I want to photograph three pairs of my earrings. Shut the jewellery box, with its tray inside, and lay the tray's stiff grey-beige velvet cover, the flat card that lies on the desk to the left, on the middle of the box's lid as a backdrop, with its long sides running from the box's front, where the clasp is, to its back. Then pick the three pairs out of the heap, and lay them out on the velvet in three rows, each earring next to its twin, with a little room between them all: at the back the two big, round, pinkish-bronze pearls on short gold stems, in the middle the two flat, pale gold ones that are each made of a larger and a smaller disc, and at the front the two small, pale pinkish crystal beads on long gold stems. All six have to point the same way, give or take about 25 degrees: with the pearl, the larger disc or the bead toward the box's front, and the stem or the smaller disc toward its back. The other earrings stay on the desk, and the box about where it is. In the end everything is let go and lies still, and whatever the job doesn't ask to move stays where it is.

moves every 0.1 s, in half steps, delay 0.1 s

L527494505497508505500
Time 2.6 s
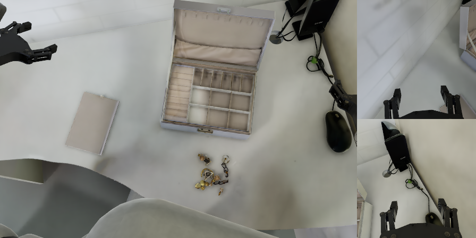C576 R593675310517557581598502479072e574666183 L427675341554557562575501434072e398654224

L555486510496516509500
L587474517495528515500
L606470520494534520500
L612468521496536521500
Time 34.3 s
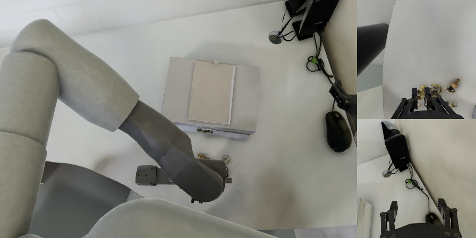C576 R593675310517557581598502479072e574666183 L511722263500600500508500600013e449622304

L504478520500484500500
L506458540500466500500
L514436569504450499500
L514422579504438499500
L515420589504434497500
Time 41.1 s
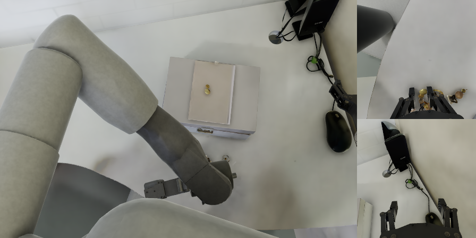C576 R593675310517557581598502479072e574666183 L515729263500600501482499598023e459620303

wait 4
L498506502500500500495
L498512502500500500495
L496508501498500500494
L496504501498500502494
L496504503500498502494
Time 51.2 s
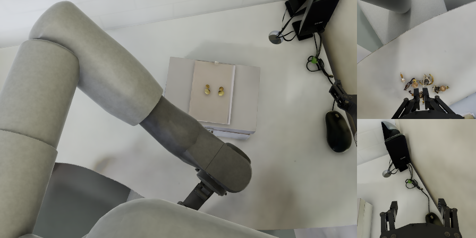C576 R593675310517557581598502479072e574666183 L519717267499600499425500566007e459611305

L498422574502490498500e461426510
L498424574502488498500e462424505
L495442589504486499500
L495460597502484500500
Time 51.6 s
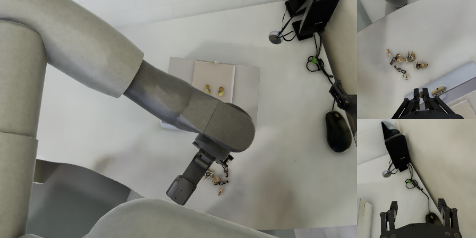C576 R593675310517557581598502479072e574666183 L518702281500600499420500560007e451599307

L492486604502478500500
L492502605502476500500
L491524577500482500500
L494538554500488500500
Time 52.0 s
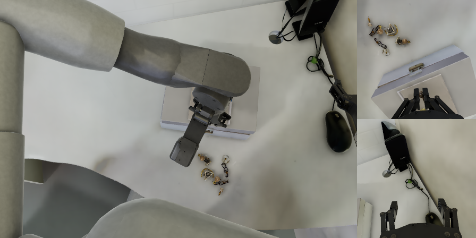C576 R593675310517557581598502479072e574666183 L517700300500600500412500548007e445596307

L494534524e510506500
L497524507e512500500
L500512500
L500508502
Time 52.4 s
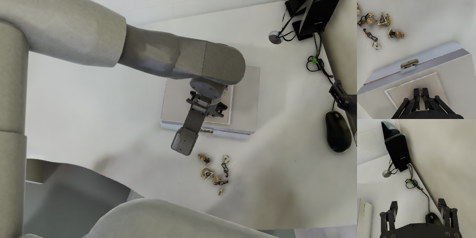C576 R593675310517557581598502479072e574666183 L516705305500600500410500544007e446598307

L500506500
L500504500
L500500500502500500514
L500498500500500500511
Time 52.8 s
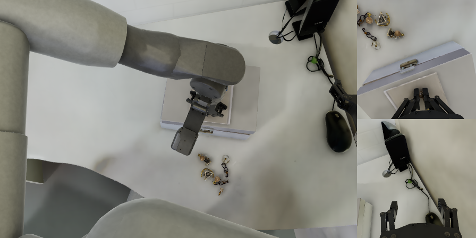C576 R593675310517557581598502479072e574666183 L516706305500600500410500544009e446598307

L500498498500500500507
hold
hold
hold
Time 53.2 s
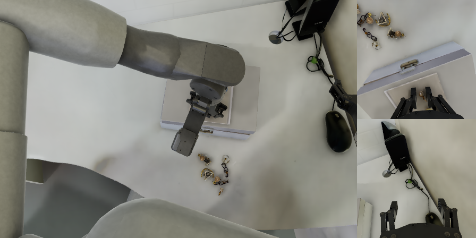C576 R593675310517557581598502479072e574666183 L516705305500600500410500544017e446598307

hold
L500484502
L500470502
L506468489500476500500
L508472478500452500500
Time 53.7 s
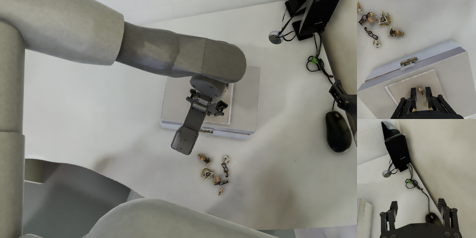C576 R593675310517557581598502479072e574666183 L516702305500600500408499540017e445596307

L508484470500440498500
L508492468500434498500
L507498464498432500500e512506500
L509500464498434500500e516508501
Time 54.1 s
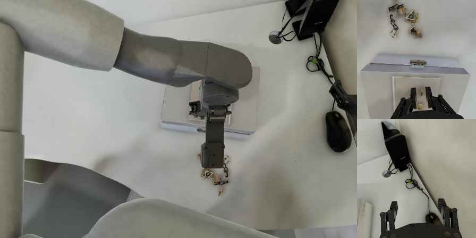C576 R593675310517557581598502479072e574666183 L517698300500600500400500494017e445597307

L509498466502434500500
L509500462500432498500
L510500459498434498500
L511500461498434498500
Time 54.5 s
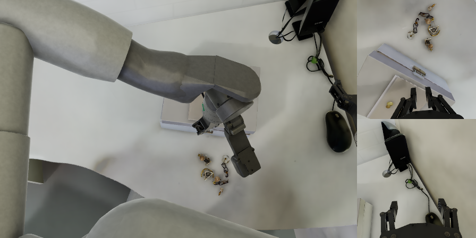C576 R593675310517557581598502479072e574666183 L518698294500600501417501445017e447601307

L513500461498432498500
L512502457498432498500
L511506461500434500500
L507508472505418503500e553440498
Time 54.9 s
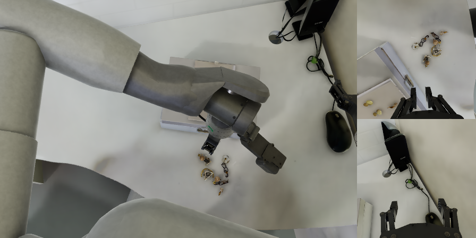C576 R593675310517557581598502479072e574666183 L521698285502600498447499415017e449606307

L502518467505398507500e562442492
L497528462506382509500e571444488
L488544458507368515500e575466487
L477558458508354521500e557526491
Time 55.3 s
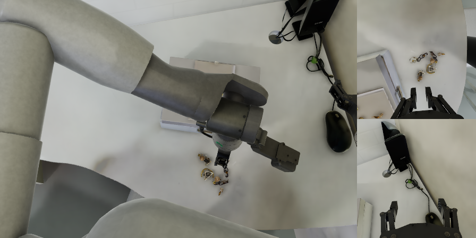C576 R593675310517557581598502479072e574666183 L527699278509599493471496404017e455602306

L465572458509346527500e495688473
L451586450504348532500e484720460
L441594426494348534500e489708453
L434596415489358535500e497674445
